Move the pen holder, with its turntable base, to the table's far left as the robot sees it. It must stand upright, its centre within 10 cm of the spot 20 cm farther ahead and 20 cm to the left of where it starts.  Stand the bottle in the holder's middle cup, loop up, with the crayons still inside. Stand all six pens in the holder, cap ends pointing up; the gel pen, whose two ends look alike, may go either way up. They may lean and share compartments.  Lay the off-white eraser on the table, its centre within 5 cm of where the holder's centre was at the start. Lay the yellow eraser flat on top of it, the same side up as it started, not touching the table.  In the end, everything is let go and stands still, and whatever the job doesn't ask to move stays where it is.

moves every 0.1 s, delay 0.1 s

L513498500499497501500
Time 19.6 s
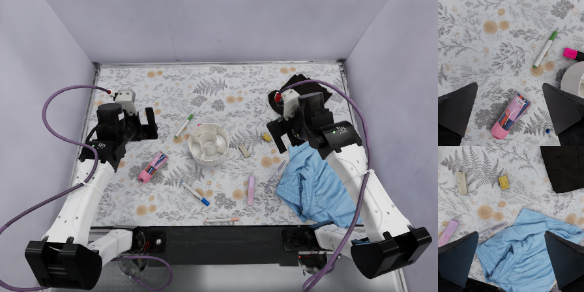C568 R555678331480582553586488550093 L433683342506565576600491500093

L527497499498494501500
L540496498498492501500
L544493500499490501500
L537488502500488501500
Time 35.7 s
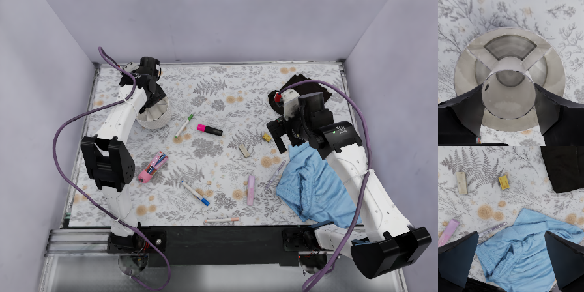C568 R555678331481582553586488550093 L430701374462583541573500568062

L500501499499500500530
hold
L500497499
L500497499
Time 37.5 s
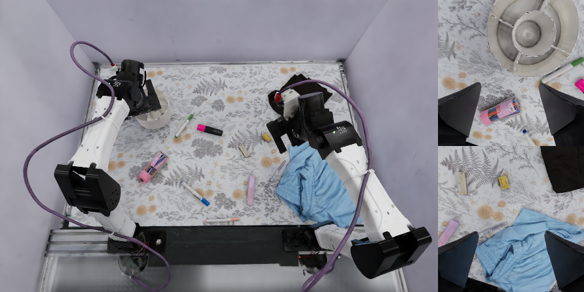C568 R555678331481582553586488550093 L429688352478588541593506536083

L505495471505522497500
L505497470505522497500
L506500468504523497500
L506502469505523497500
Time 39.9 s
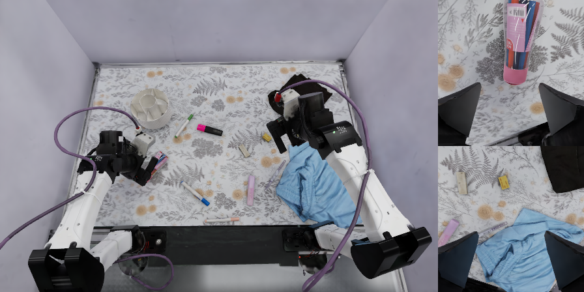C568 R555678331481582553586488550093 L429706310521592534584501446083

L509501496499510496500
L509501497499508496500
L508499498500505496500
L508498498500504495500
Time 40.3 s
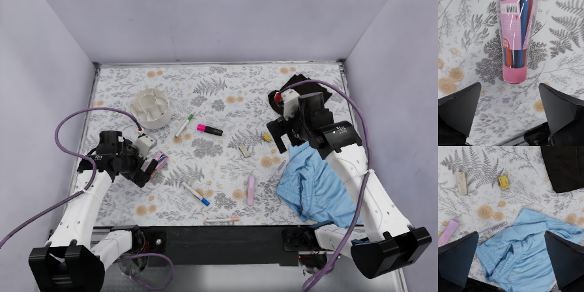C568 R555678331481582553586488550093 L429707309522592532581501441083

L508498498500504495500
L507499499500503496500
L505499500500502497500
L503499500
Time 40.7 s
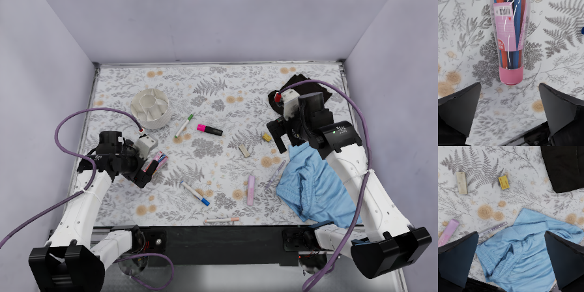C568 R555678331481582553586488550093 L430707309527591531579498439083

hold
hold
hold
hold
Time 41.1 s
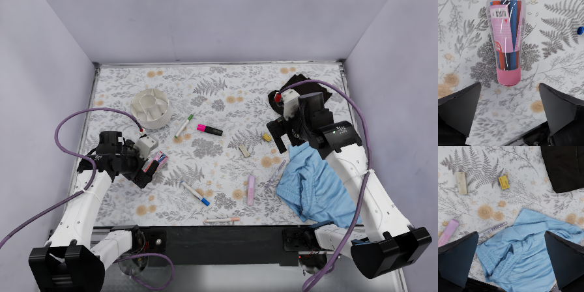C568 R555678331481582553586488550093 L431706308528591531579497439083

L499507502
L498514504501498501500
L498522504
L498525503
L498522504
L498517506503499501500
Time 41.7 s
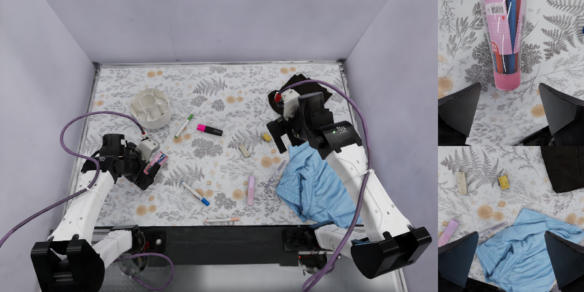C568 R555678331481582553586488550093 L431713307528591529579496439083

L498514507503499501500
L498513506503499501500
L498513505502498501500
L498511504
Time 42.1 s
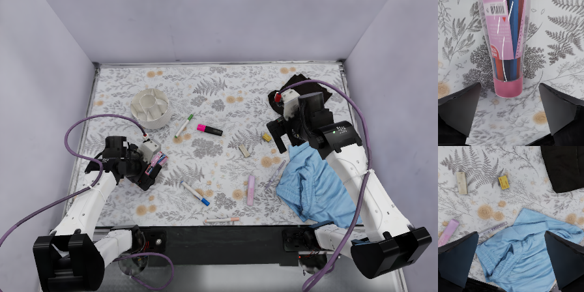C568 R555678331481582553586488550093 L431716308528591530579496439083

L498511504
L498511504
L498509503
L498507503
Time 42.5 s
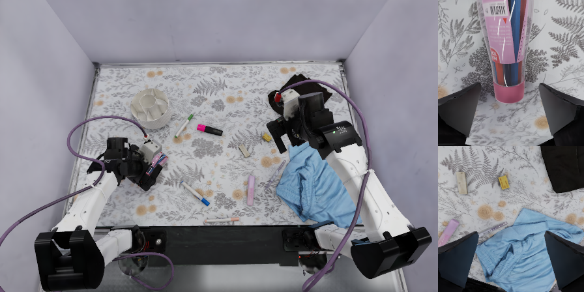C568 R555678331481582553586488550093 L431718309528591531579497439083

L498504503
L498504502
L498504501
L498504501
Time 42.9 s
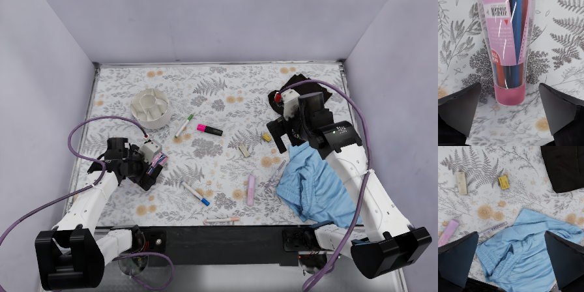C568 R555678331481582553586488550093 L431719309528591531579497439083

L498504501
L498502501
L498501501
hold
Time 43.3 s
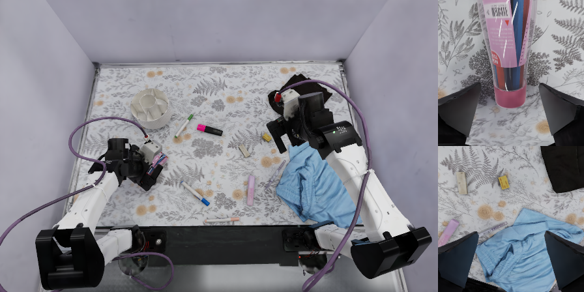C568 R555678331481582553586488550093 L431719309528591532579497439083

hold
hold
hold
hold
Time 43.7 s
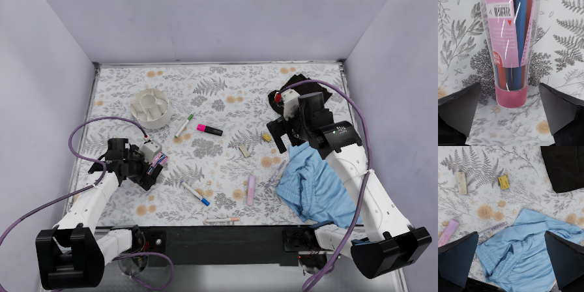C568 R555678331481582553586488550093 L431719309527591532580498440083

L500500499500500500460
L500500499500500500460
L500500499500501500460
L500500500500501500460
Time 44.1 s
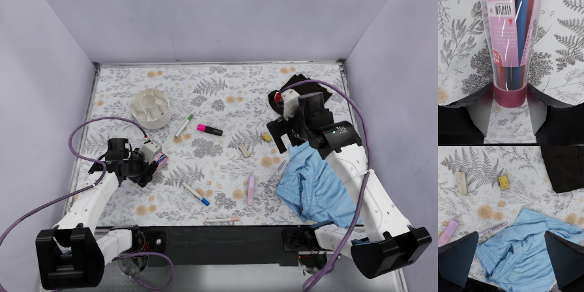C568 R555678331481582553586488550093 L430720309527591532580498440044

L500500500500501500460
L500500500500500500460
L501500500500500500460
L501500500
L500500500
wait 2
L500490499501502502490
L500480499501503504490
L497469498501507510490
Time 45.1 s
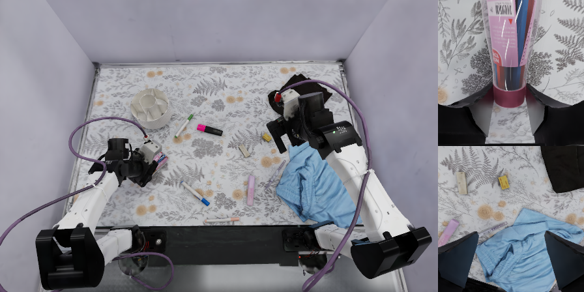C568 R555678331481582553586488550093 L430719309526591531580498440042

L494459499502510516490
L491453503504514520490
L487453501504516522490
L483456498502516524490
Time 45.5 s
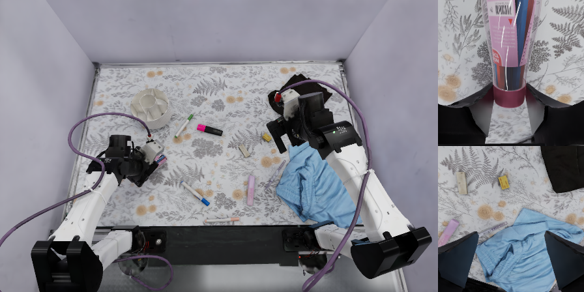C568 R555678331481582553586488550093 L429711308517594530574508433042

L480458498501516525490
L480459501501517525490
L479459503501517526490
L479459508501517526490
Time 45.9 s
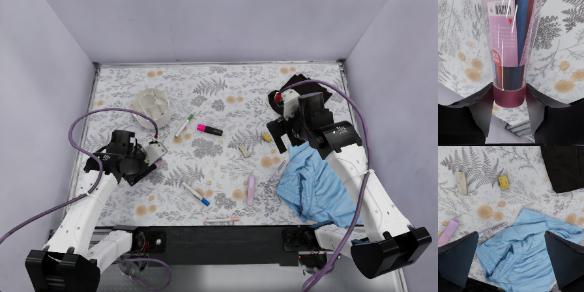C568 R555678331481582553586488550093 L425702307501596528560522423042

L480458511501517526490
L482459517500517526490
L483459520499517526490
L486459526498517527490
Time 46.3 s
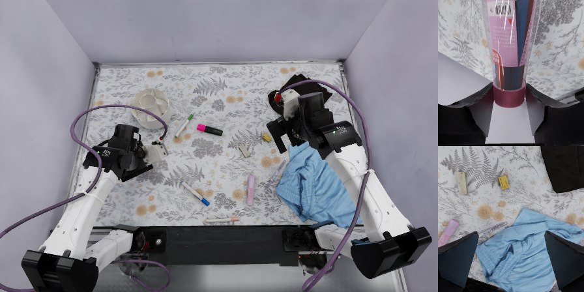C568 R555678331481582553586488550093 L421693310485595529541532415042

L487458530498517527490
L490457535498517528490
L491456538498516528490
L494455543498516528490
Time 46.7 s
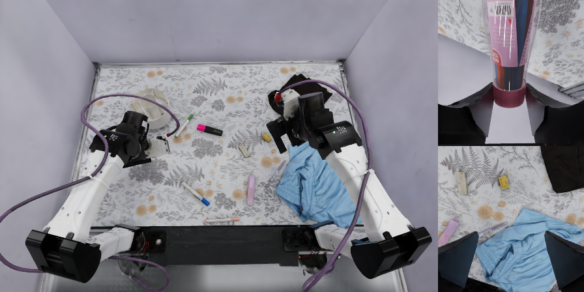C568 R555678331481582553586488550093 L419684319469591529519535408042

L496453546498516528490
L499455546498515527490
L500457543498514526490
L500462535498511523490
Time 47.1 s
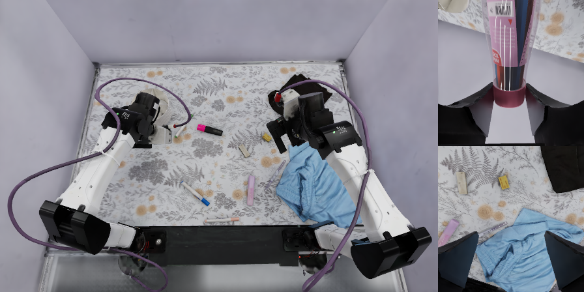C568 R555678331481582553586488550093 L420676334456584531497534406042

L501462534498510523490
L503462536498510523490
L504463535498509523490
L505464536497510523490
